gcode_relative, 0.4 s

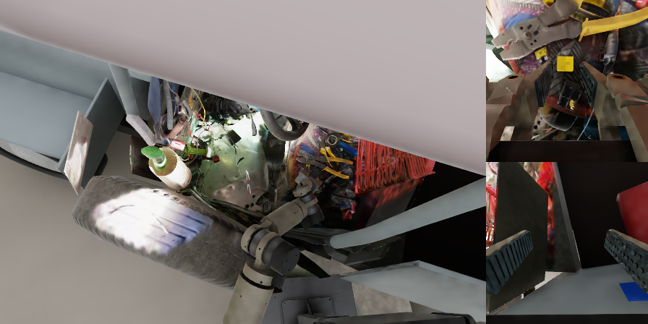R 256 -519 344, 56 0 -83, -51 -78 -35, 76. L 598 51 45, 43 -37 -82, -67 -74 -1, 31. Camera 175 433 1329, 36 -8 -93, -7 -100 6

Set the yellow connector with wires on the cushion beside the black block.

T2 G91 G1 X-27.5 Y23.8 Z39.2 A0.0 B0.0 C0.0 S29.9
